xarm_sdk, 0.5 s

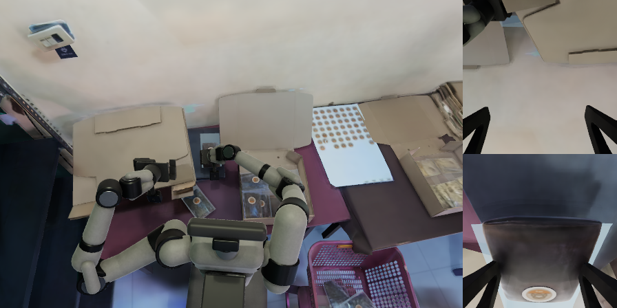R 498 117 87, 42 18 -89, -20 97 11, 70. L 281 252 415, 79 -3 -61, 0 100 -4, 89. Camera -181 -17 1263, 51 3 -86, 7 -100 1
right.set_servo_cartesian([498.3, 117.0, 86.6, 173.0, 26.6, -171.8])
right.set_gripper_position(660)
left.set_servo_cartesian([280.6, 252.1, 415.4, -176.3, 52.4, -177.2])
left.set_gripper_position(841)

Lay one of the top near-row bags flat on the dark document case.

right.set_servo_cartesian([513.3, 141.2, 77.4, 172.4, 28.7, -170.9])
right.set_gripper_position(628)
left.set_gripper_position(847)
